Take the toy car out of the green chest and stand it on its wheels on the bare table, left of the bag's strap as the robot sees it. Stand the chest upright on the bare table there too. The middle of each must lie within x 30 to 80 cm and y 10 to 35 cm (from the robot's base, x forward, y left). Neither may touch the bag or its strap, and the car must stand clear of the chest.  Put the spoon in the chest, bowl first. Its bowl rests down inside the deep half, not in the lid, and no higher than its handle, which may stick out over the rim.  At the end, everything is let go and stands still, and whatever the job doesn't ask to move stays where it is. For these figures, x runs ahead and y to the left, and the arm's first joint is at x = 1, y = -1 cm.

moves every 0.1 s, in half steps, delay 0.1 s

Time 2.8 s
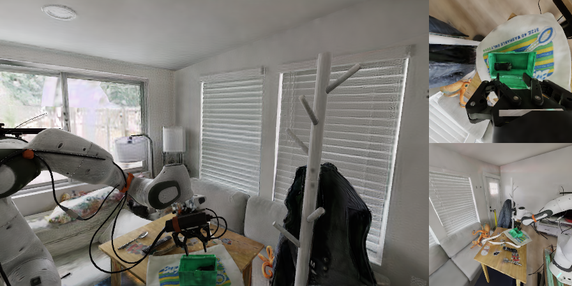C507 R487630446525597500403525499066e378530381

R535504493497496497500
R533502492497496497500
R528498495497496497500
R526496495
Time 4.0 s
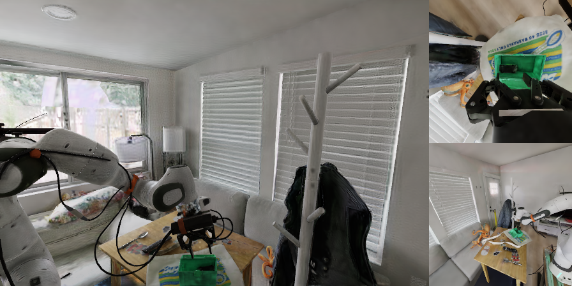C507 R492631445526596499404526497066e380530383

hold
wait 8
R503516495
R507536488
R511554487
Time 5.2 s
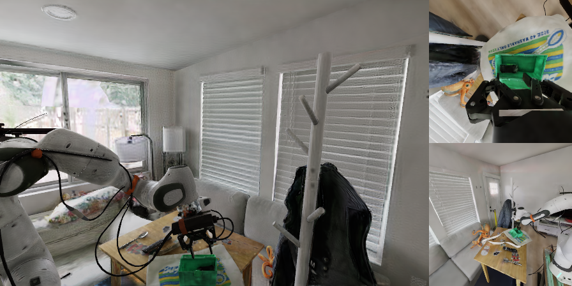C507 R493631445526596499404526497066e381530383

R511564485
R511562487
R506546490
R504536493
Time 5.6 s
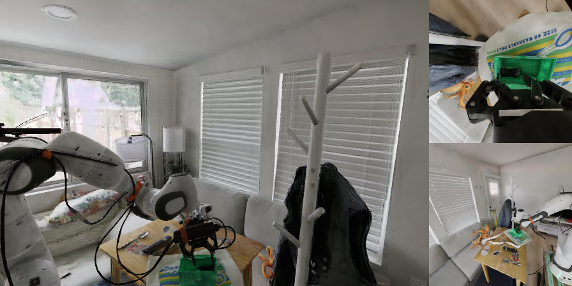C507 R494639444526596499404526497066e384530386

R500530494
R500528492
R500528492
R499524490
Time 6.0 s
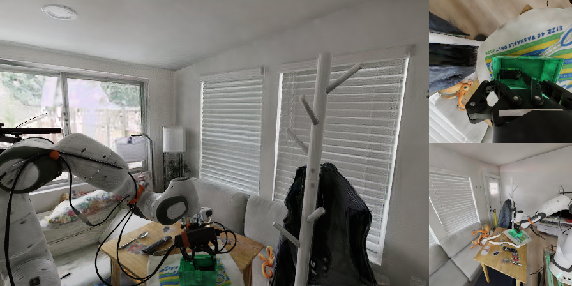C507 R495643444526596499404526497066e386530388

R498524490
R498524490
R498526490
R498520490
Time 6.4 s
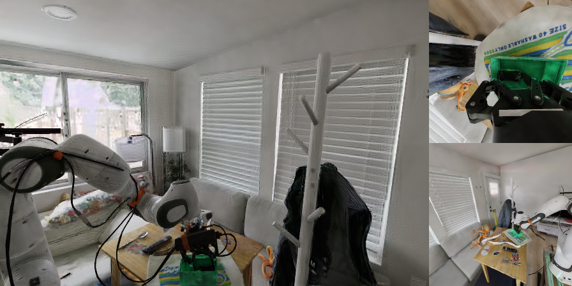C507 R495645444526596499404526496066e387530389

R498516492
R498510492
R498508492
R498506492
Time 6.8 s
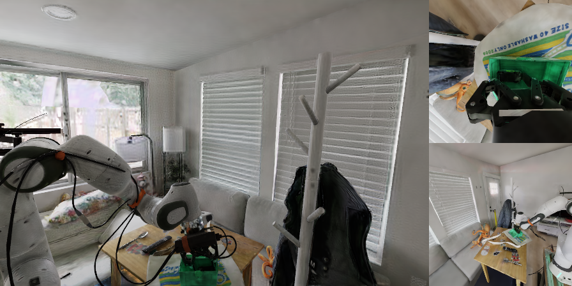C507 R495647444526597499404526496066e388530390

R498506492
R498506492
R497506495
R497502497
hold
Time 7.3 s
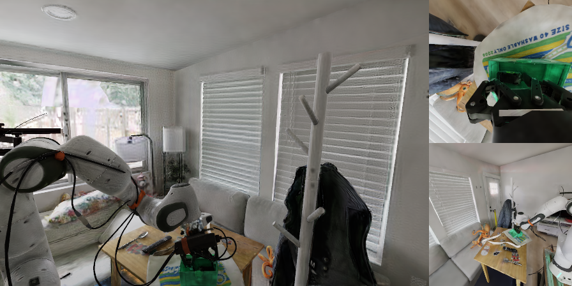C507 R495647443526596499404526497066e388530389

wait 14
R496498501500498502500
R494498500501500504500
R489498499501500510500
R483496498500500516500
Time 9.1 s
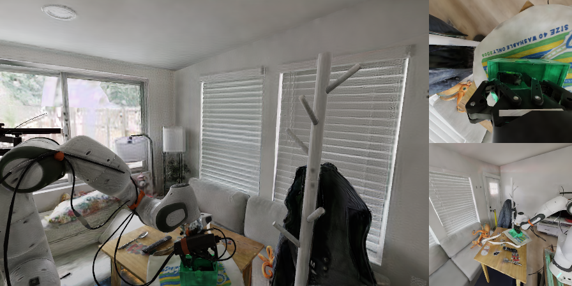C507 R495648443526597499403526497066e388530389

R479496499501500518500
R482494503501498518500
R487496507502496514500
R492496510501496512500
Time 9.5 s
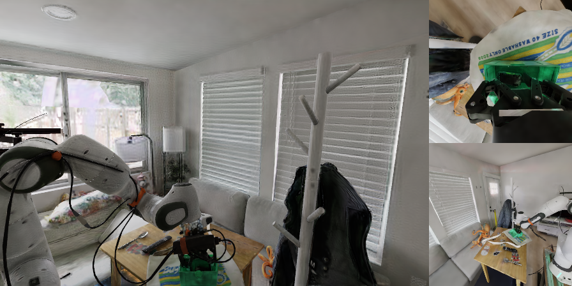C507 R492647441521598498402521499066e387530388

R497498511502496510500
R499498511502496508500
R499498513501496506500
R499498513501496506500
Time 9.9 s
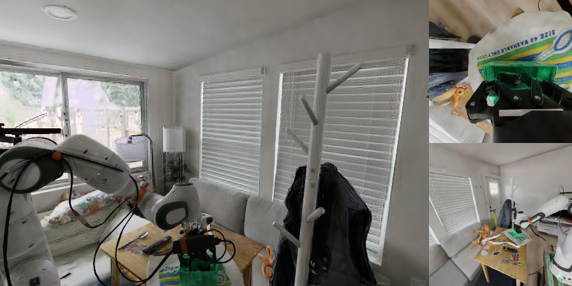C507 R491647441519598498402518499066e387530388

R501498510501496506500
R504500507
R507502504
R507504502
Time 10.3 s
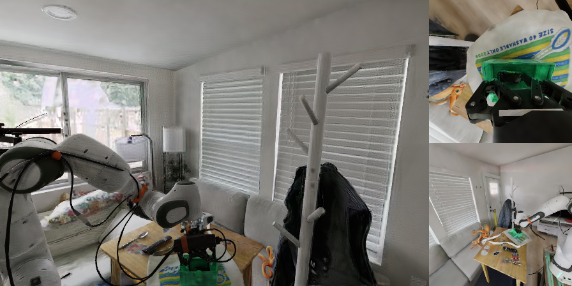C507 R491646442516599500401516497066e388530388

R504504501
R504504501
hold
hold
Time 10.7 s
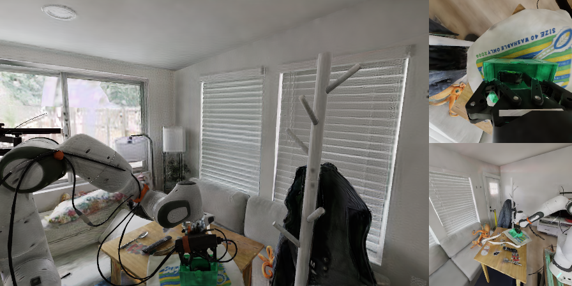C507 R491647443516599499401516497066e388530389

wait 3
R500492500501500496500
R500486500499502490500
R505490503501502489512
R507494504501502487512
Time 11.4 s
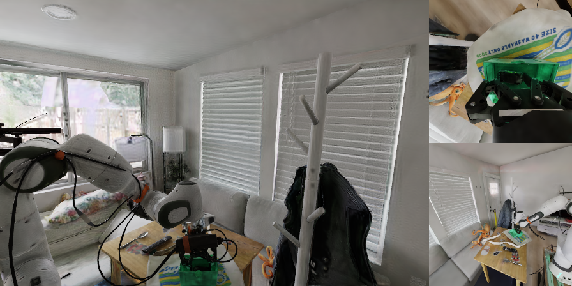C507 R492647443517599499401517497068e388530389

R508498506499502490510
R505500503499502490500
R502500501500502492500
R500502502498502492500
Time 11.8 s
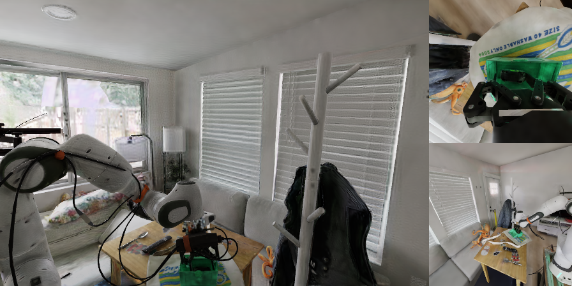C507 R493646443518598500402518497078e388530389

R500502500499502494500
R500502500499502494500
R500502500499502494500
R498502500499502494500
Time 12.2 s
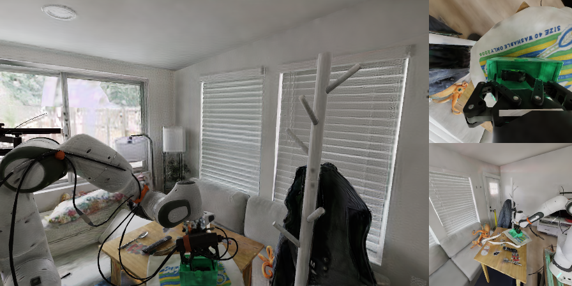C507 R493646444519598499402519497078e388530389

hold
R497500497
R500498494
R500496494
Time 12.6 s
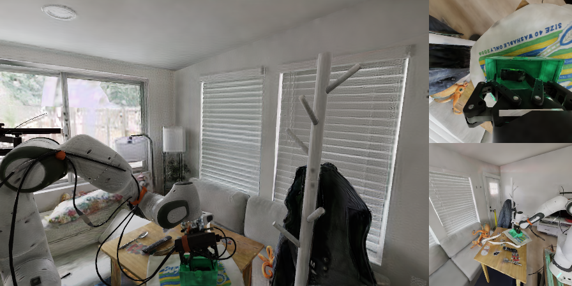C507 R493647444521598499402521497078e388530390

R501496496
R500496498
R498496499
R498496499
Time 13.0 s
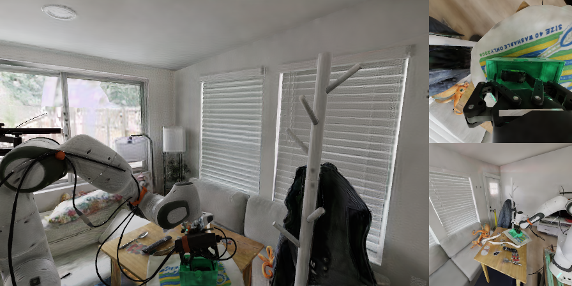C507 R493647444521598499402521498078e388530389

hold
hold
hold
hold
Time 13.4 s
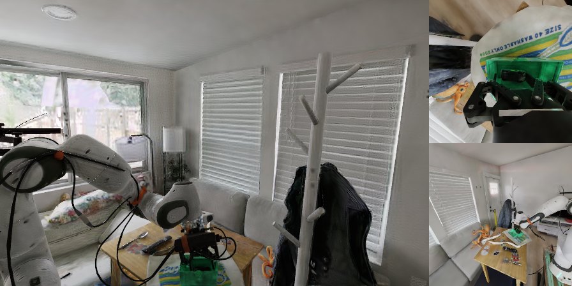C507 R493646444522598499402522498078e388530389

hold
R498506500501500504500
R498510500500498506500
R496516501500498508500
R495522503501498512500
R495524503500500515500
R499522502499500513500
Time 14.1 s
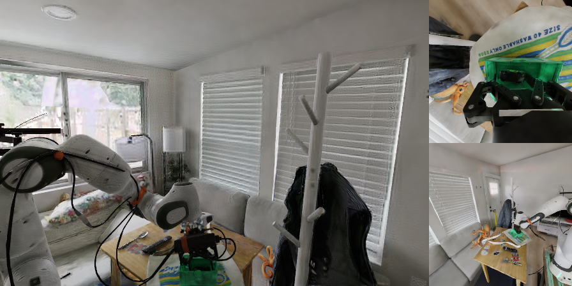C507 R492647443520598499402520497078e388530389

R503518503501500510500
R505512505500500508500
R505508505500500508500
R508508506500500506500
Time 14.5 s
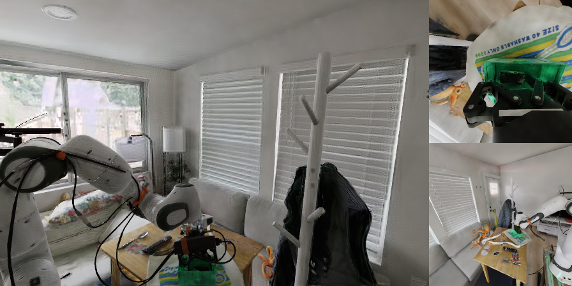C507 R491649443518598499402518497078e389530390

R508508506500500506500
R508506506
R508504506
R503502505
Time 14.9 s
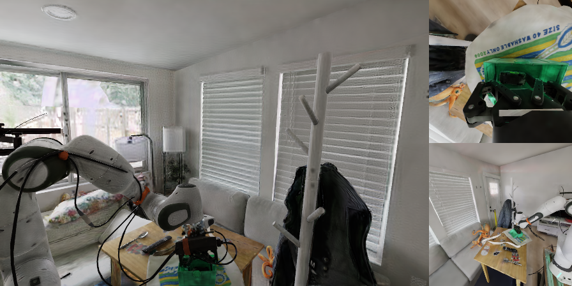C507 R492650443516599499401516498078e390530391

R501500506
hold
hold
hold
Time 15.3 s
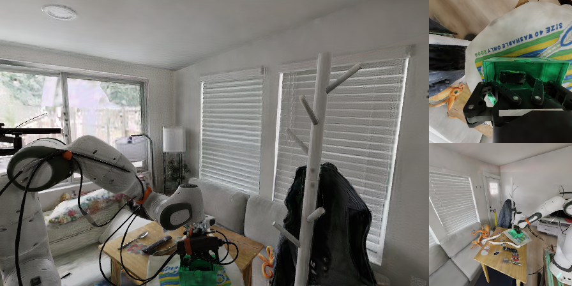C507 R492650444515599498401515497078e391531392

hold
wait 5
R498498499502500500460
R498498499502500500460
R498498499502500500460
